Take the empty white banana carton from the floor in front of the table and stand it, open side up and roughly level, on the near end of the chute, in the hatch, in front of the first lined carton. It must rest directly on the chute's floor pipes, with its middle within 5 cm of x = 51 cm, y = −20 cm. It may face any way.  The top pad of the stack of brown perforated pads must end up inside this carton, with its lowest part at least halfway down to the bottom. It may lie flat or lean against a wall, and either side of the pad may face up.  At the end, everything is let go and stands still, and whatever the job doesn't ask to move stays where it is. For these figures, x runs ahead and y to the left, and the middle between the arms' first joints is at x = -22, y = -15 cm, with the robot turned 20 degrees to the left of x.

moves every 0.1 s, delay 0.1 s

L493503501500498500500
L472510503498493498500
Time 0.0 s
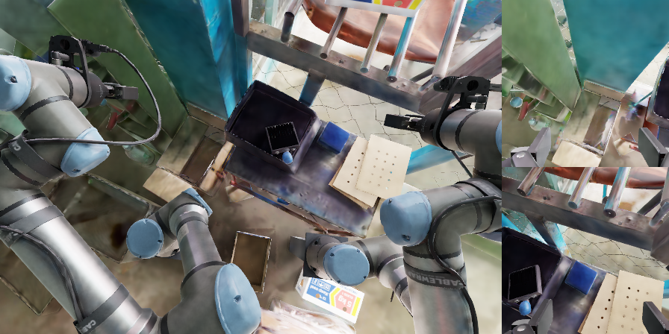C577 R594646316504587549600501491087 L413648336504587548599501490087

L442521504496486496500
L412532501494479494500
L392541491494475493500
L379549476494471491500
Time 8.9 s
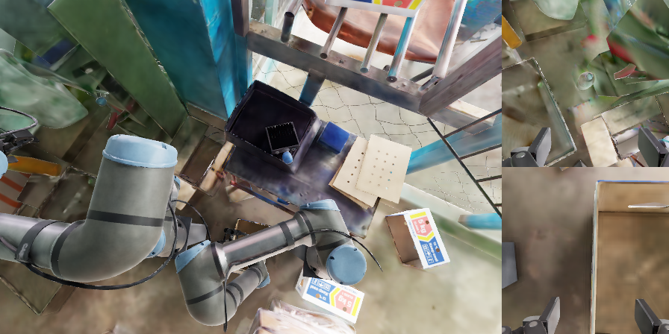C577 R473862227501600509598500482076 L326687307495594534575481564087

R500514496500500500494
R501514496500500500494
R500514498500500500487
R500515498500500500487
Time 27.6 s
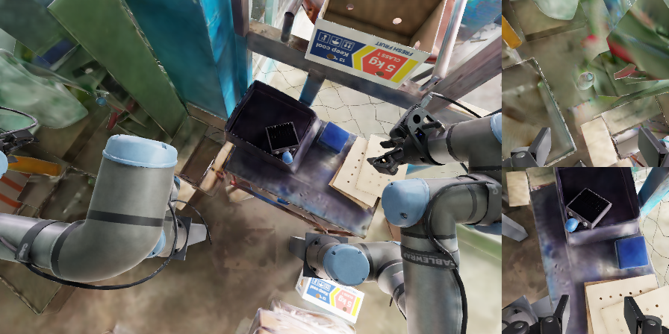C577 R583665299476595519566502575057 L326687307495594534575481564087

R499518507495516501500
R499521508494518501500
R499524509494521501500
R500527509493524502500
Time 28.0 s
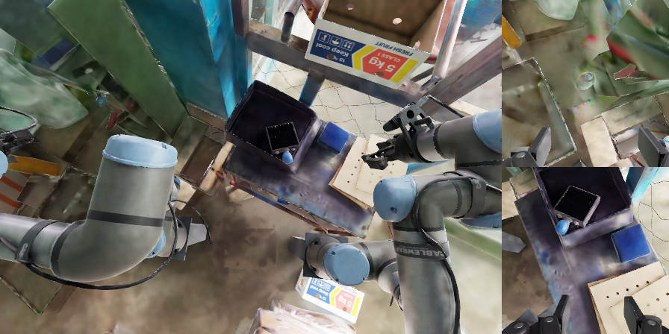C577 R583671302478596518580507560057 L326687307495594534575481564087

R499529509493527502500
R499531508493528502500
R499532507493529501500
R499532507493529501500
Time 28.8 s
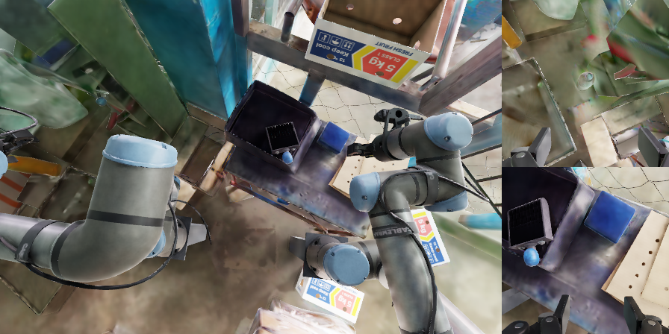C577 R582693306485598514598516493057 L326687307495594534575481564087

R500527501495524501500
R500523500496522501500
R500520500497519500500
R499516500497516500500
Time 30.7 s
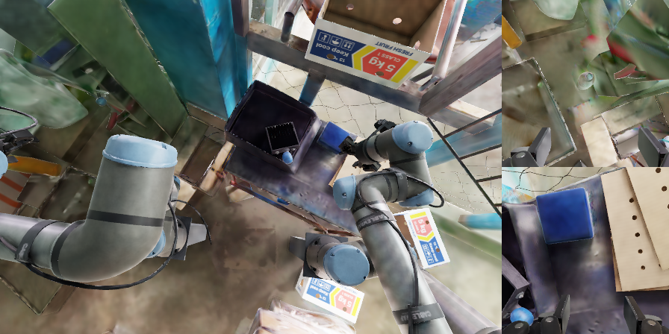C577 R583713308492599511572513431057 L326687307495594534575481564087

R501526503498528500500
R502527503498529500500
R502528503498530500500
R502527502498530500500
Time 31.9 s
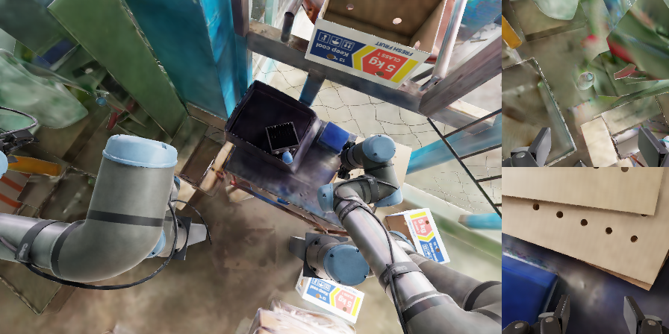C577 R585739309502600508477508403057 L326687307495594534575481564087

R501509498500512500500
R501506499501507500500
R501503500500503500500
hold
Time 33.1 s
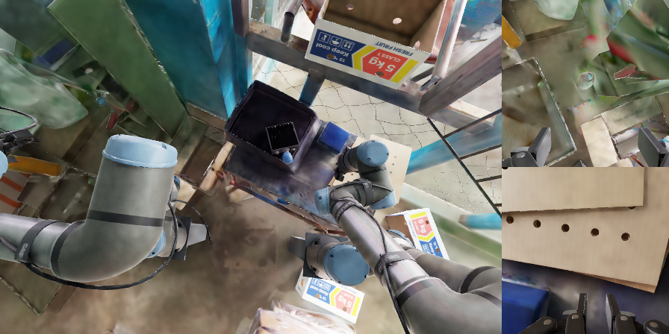C577 R585746308503600508463508407018 L326687307495594534575481564087

R498516497500500500486
R499512498
R499509499
R500506500
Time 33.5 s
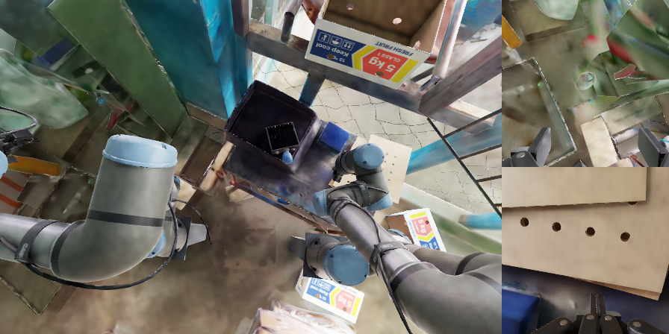C577 R584751307503600508463508407000 L326687307495594534575481564087

R501506500
R505503498
R510502497
R514500496
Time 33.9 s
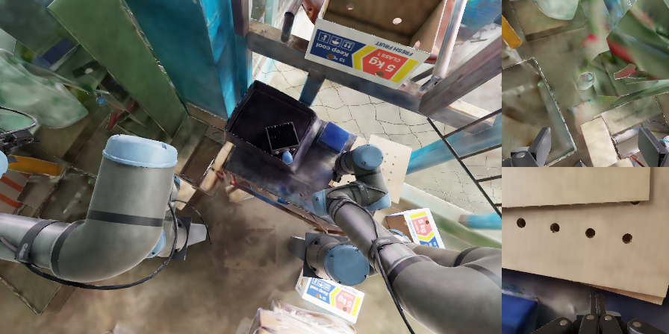C577 R585753307503600508463508407000 L326687307495594534575481564087

R514500497
R514500496
R514500496
R514500496
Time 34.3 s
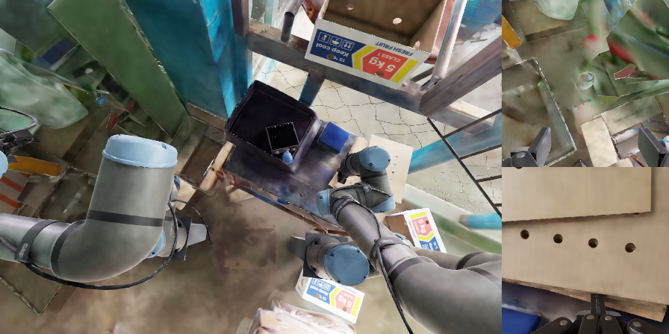C577 R590753306503600508463508407000 L326687307495594534575481564087

R514500496
R514500496
R514500496
R514500497
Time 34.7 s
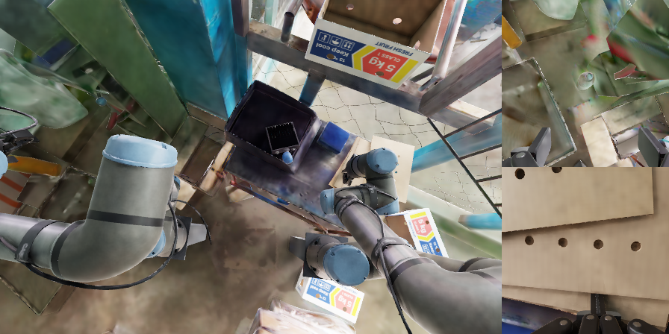C577 R596752304503600508463508407000 L326687307495594534575481564087

R514500497
R509500498
R508500498
R508500498
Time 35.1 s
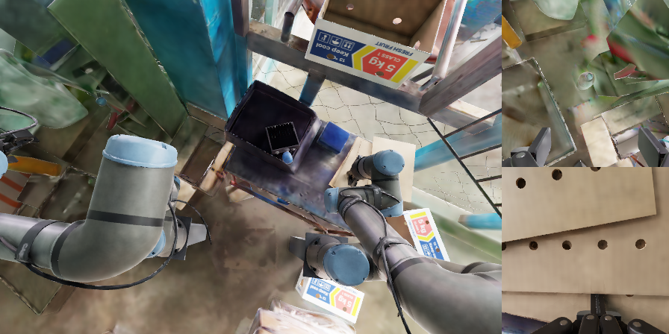C577 R599752303503600508463508407000 L326687307495594534575481564087

R509500498
R504495500500500500528
R500489501500500500528
R498484501500500500527
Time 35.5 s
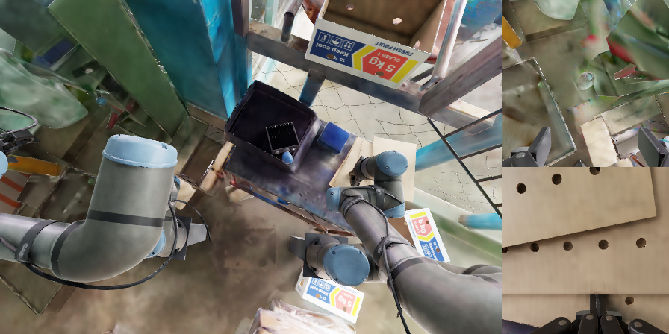C577 R601752302503600508463508407008 L326687307495594534575481564087

R498483501500500500540
R498483501500500500530
R498483501500500500529
R498489500501499500518
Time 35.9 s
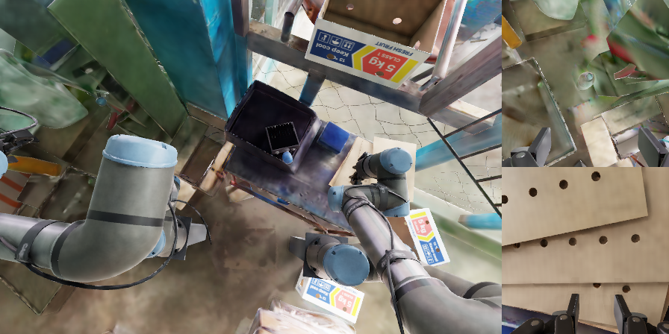C577 R601746302503600507463508407045 L326687307495594534575481564087

R499495501501499499506
hold
hold
hold
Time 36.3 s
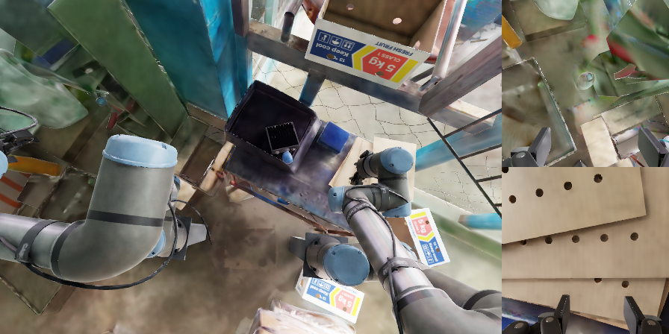C577 R601744303504600508464509407057 L326687307495594534575481564087

hold
R502500498500501501500
R507499495500501502500
R514497491500502505500
R521495486501502506500
R526492482503503508500
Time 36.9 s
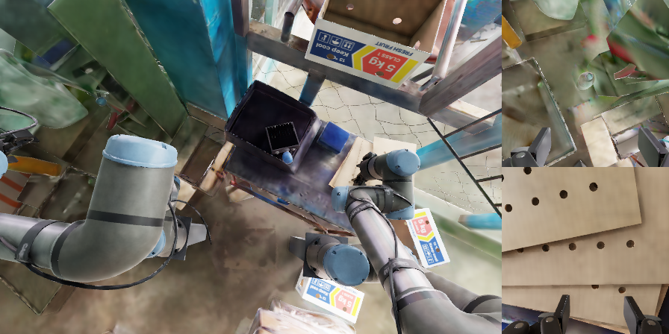C577 R603743300500600508462508408057 L326687307495594534575481564087

R530489478505503509500
R533487474507503510500
R535484471510504510500
R535481469512505509500
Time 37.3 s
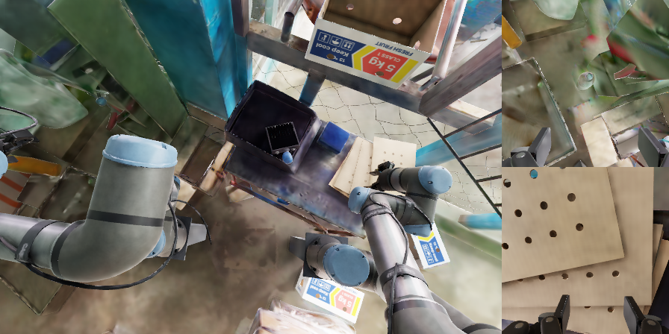C577 R615739291488598517457511410057 L326687307495594534575481564087

R535479467514505507500
R533478466515505505500
R532476465517505503500
R530475465517505501500
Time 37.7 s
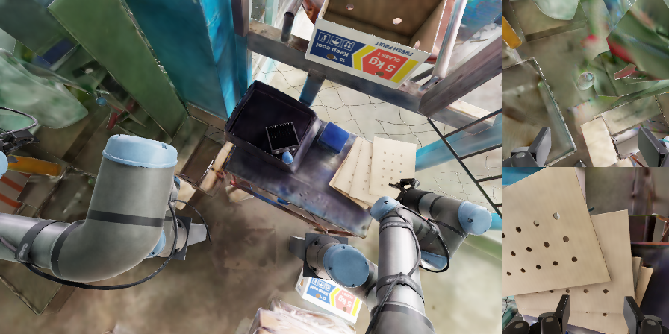C577 R626732280483593534451522416057 L326687307495594534575481564087

R527475466516505498500
R524476468515505497500
R520478472513505496500
R516481475511504496500
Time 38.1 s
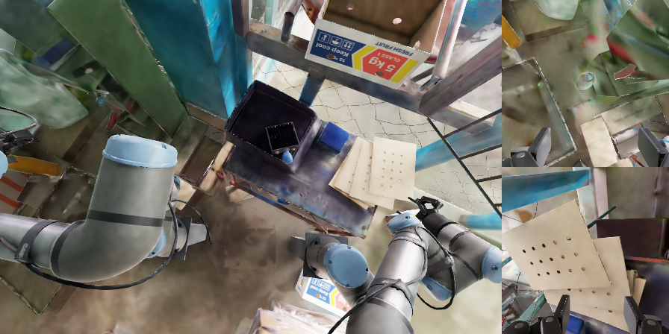C577 R635723268488584553446539425057 L326687307495594534575481564087

R512485482508503495500
R507491488505502497500
R503496495
hold
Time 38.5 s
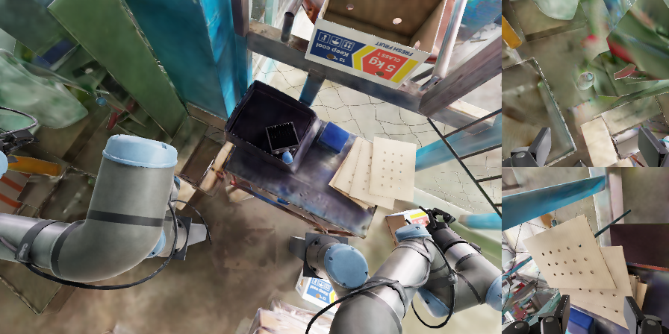C577 R638718261494579560446548431057 L326687307495594534575481564087

hold
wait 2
R501501501501499499500
R504503504502496499500
R508507508505493497500
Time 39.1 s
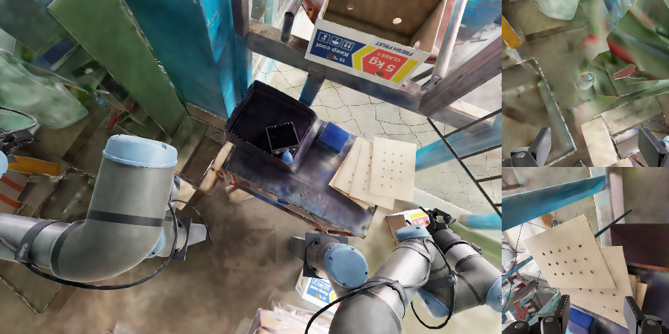C577 R639718262494579561447550431057 L326687307495594534575481564087

R512511512507489496500
R515515515510487494500
R517520516512485494500
R518524515514484492500
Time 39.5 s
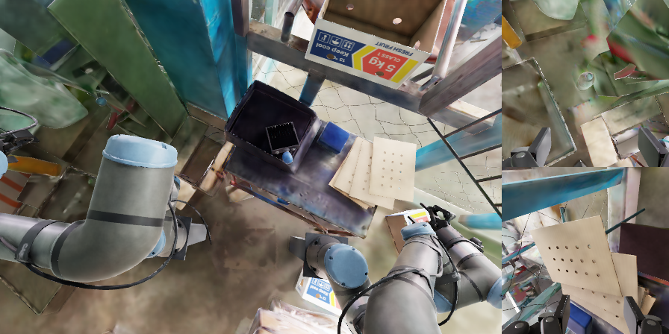C577 R643722266490574567459558430057 L326687307495594534575481564087

R519528514516484490500
R518530512517485489500
R516531509518487488500
R513531506517488488500
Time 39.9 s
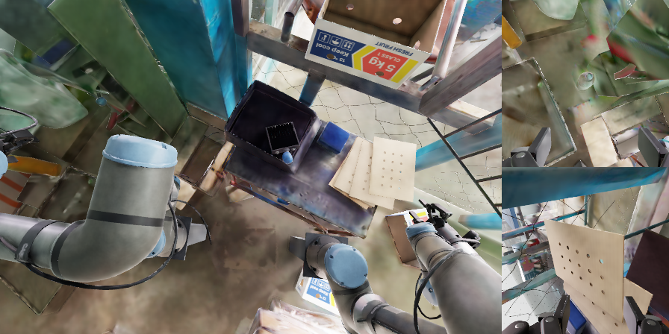C577 R650732270485561578481575437057 L326687307495594534575481564087

R510531503517490488500
R508528502515492489500
R505524500513495490500
R503518499509496492500
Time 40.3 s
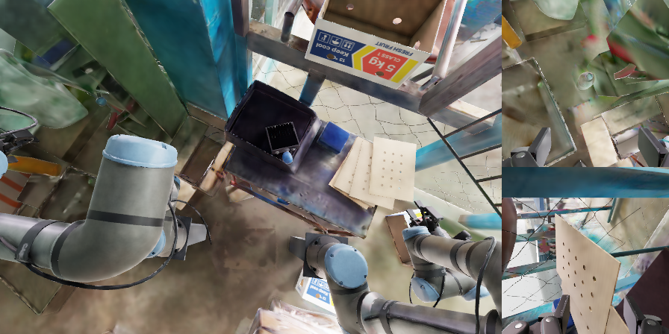C577 R653743271483547587501588452057 L326687307495594534575481564087

R501512499506498495500
R501505499503499497500
hold
hold
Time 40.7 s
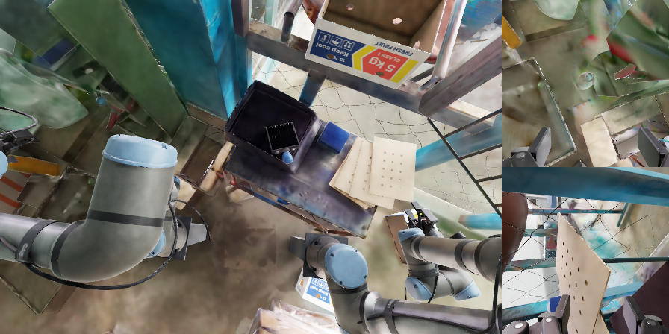C577 R654747271484542589508591459057 L326687307495594534575481564087

hold
hold
R498503505500500500495
R497506510500500500495
R496509514
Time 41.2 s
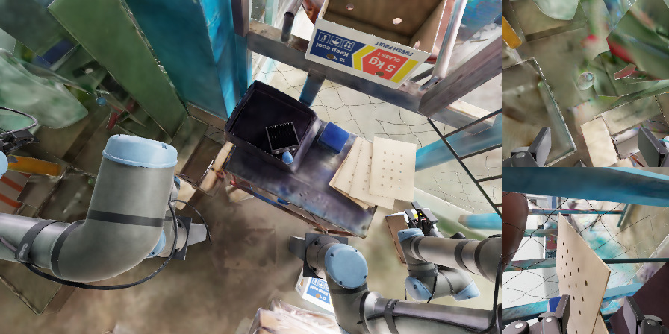C577 R654747272484542589508591459054 L326687307495594534575481564087

R497508511
R497508511
R497508512
R496510514
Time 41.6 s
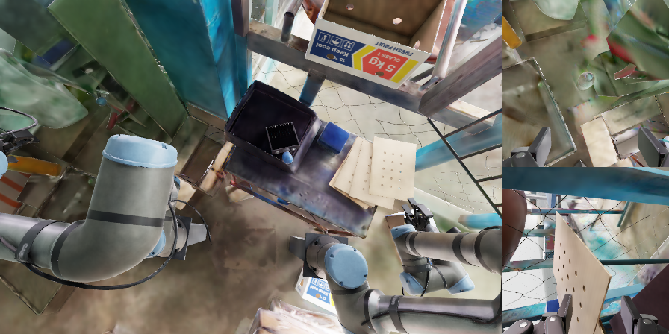C577 R653750276484542589508591459052 L326687307495594534575481564087

R497508511
R497506511500500501487
R497504513500500500487
R498503511500500500488
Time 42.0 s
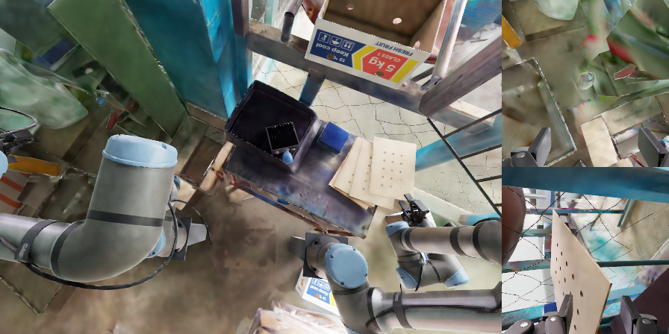C577 R652752280484542589508591459045 L326687307495594534575481564087

R499502505499500500461
R500501501499500500461
R500500500500500500463
R500500501500500500480
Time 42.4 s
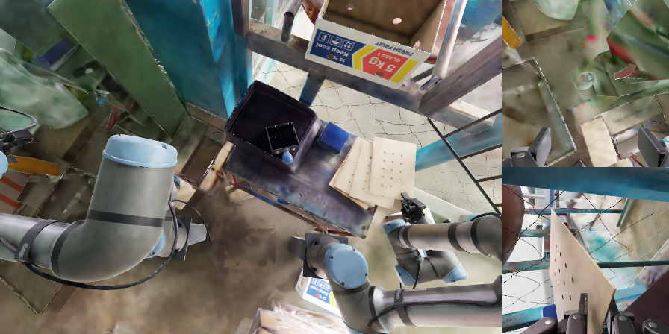C577 R651753282484542589508591458018 L326687307495594534575481564087

R500500500500500501483
R500501500500500500484
R500500500500500500484
hold
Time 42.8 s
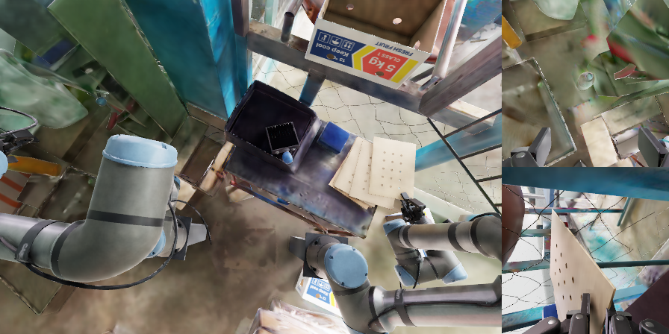C577 R651753282484542589507591458016 L326687307495594534575481564087

hold
hold
hold
R500494499
R501488498502500500490
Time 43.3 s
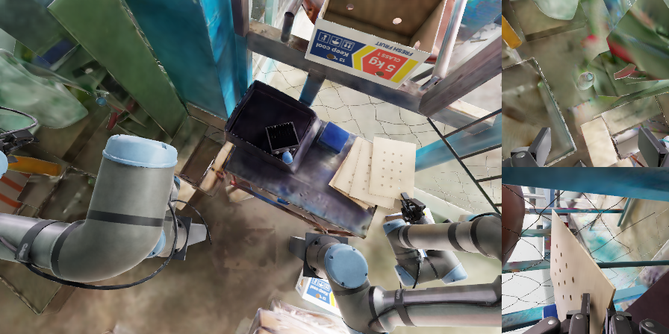C577 R651753282484542589507591458016 L326687307495594534575481564087

R501489498
R501489498
R500488497501500500486
R501483496501500500486
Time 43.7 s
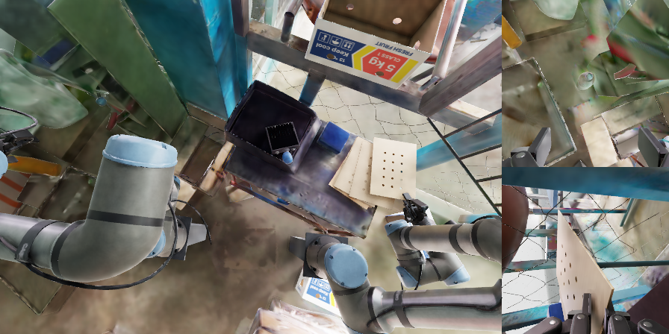C577 R651749282484541590507591460013 L326687307495594534575481564087

R500487497501500500487
R501486498501500500490
R500486497502500501490
R501482496
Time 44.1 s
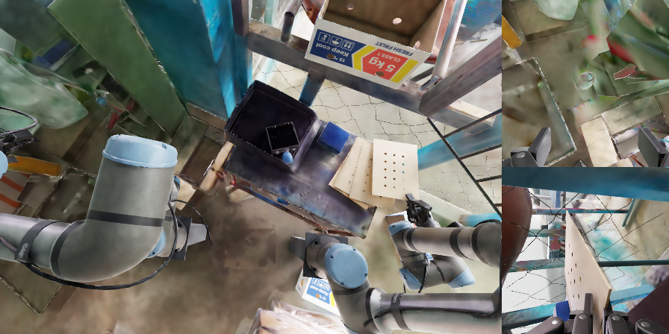C577 R652743280484540590507592461010 L326687307495594534575481564087

R500487497502500500490
R501486497501500500491
R501487497501500500492
R501483496501500500492
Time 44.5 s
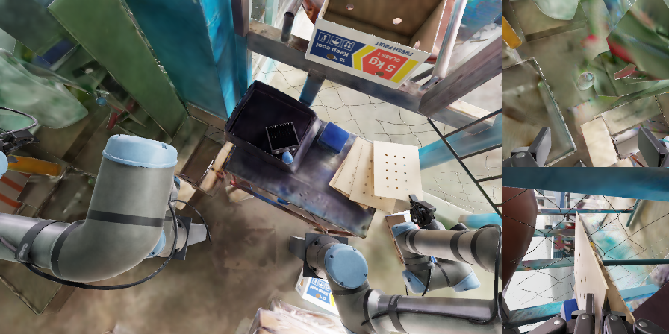C577 R652738279483538591506592462007 L326687307495594534575481564087

R500487497
R500486497
R501486497502500500494
R501483496
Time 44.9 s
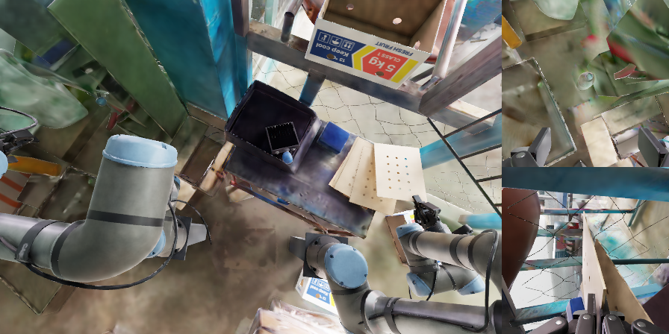C577 R652734278483538591507593463005 L326687307495594534575481564087

R501487497
R500491499
R500497500
hold
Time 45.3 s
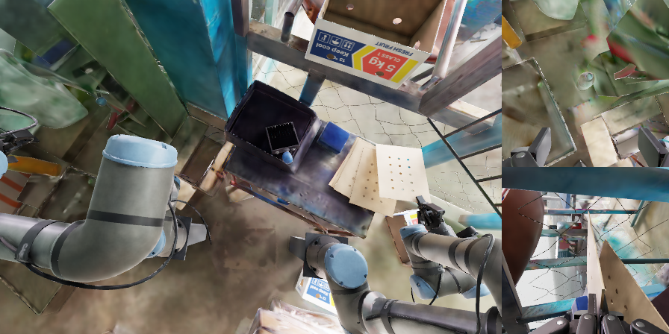C577 R652731277484536592507593464004 L326687307495594534575481564087

hold
R500498499500500501496
R500494497500501504496
R500488494499504508496
R500483491497506512496
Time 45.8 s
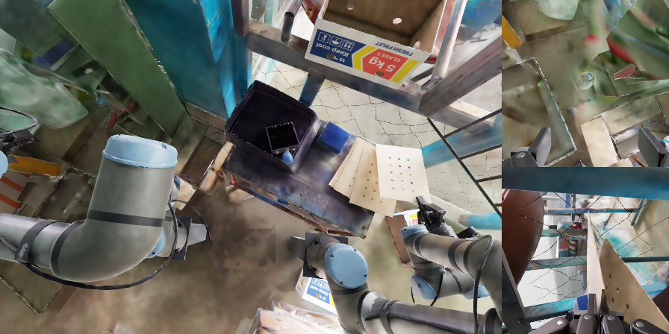C577 R652729276483536592502593464004 L326687307495594534575481564087

R498479487496508516496
R496475484495509519496
R493471481495511522496
R490469479494512525496
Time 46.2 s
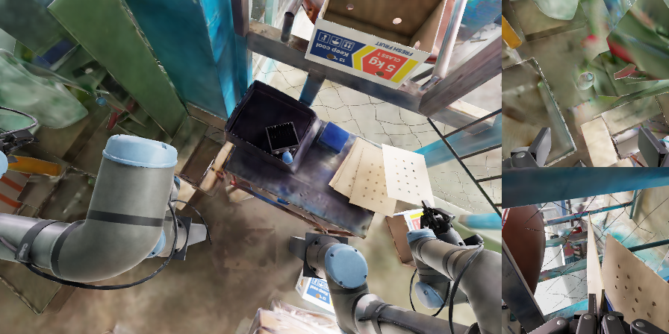C577 R651720271485537592477589461004 L326687307495594534575481564087

R486468477494513527496
R482468476494514528496
R478468476495514529496
R474470477495515530496
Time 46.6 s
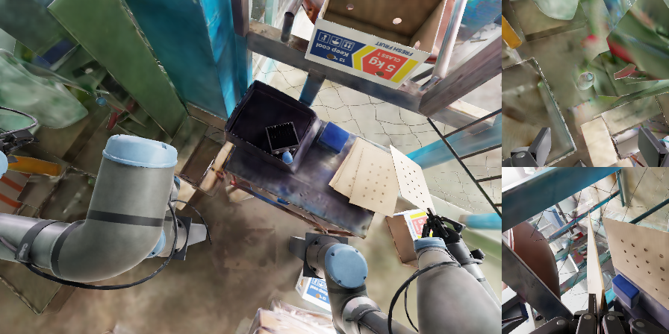C577 R646710264487538592446575462004 L326687307495594534575481564087

R471471478495514530496
R468474480496514529496
R467477481496513528496
R466480484497513527496
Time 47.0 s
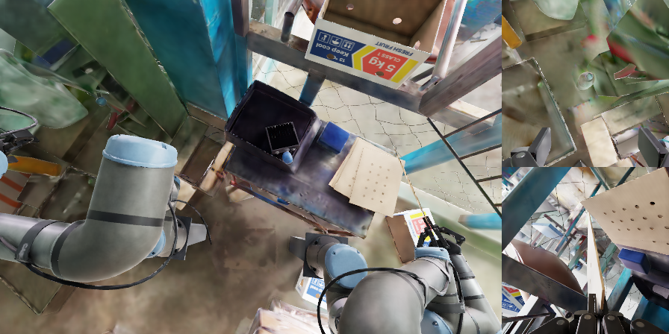C577 R635700257490537592417548471004 L326687307495594534575481564087

R467483487497512525496
R469487489498511522496
R473490491498509519496
R478493493499507516496
